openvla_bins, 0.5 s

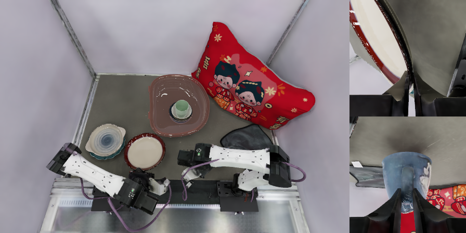R 174 211 863, 23 33 91, -61 -68 40, 15. L -159 243 814, 17 -20 97, -4 98 21, 5. Camera 977, 2 -50 -87

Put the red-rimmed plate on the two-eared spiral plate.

95 127 124 129 103 83 0 94 103 160 130 92 63 0
